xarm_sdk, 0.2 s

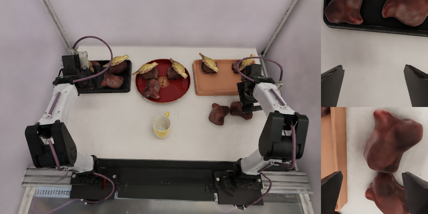R 346 -359 103, 31 -37 -87, -95 -14 -28, 86. L 376 361 168, 68 11 -73, 15 -99 0, 85. Camera -179 12 939, 50 2 -87, 3 -100 -1
right.set_servo_cartesian([346.3, -358.8, 103.2, -162.1, -23.3, -89.2])
right.set_gripper_position(848)
left.set_servo_cartesian([376.5, 360.5, 168.3, -179.8, -43.5, 8.5])
left.set_gripper_position(839)

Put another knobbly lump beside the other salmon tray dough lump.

right.set_servo_cartesian([330.0, -362.9, 103.3, -162.9, -24.1, -93.7])
right.set_gripper_position(850)
left.set_servo_cartesian([376.5, 360.5, 168.2, -179.8, -43.5, 8.5])
left.set_gripper_position(850)
